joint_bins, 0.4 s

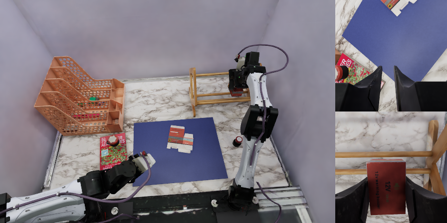R joints -14 134 131 -51 -9 -12, 552 -423 136, 60 2 -80, 2 -100 0, 55. L joints -72 48 31 -20 -26 5, 160 93 136, 65 -53 -55, -75 -58 -33, 21. Camera -127 -18 934, 56 -2 -83, -7 -100 -2

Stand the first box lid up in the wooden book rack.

127 130 121 146 128 126 128 128 128 128 128 128 128 58
